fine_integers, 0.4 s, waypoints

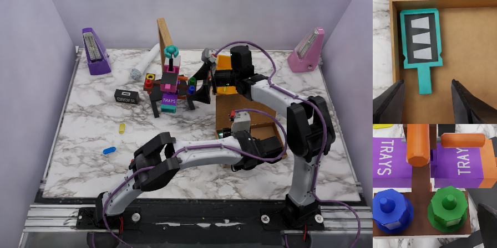R 420 28 170, 10 97 -23, 99 -11 -4, 84. L 238 -113 90, 78 7 -62, 13 -99 5, 36. Camera -175 60 936, 50 -1 -87, 0 -100 1
41968,2840,16979,-14765,-12846,-11365,8379,23769,-11319,9023,-28110,-2138,-13675,3629

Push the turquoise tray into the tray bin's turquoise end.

41970,2841,16984,-14764,-12847,-11366,8375,23545,-11317,8557,-27145,-2518,-13662,3724
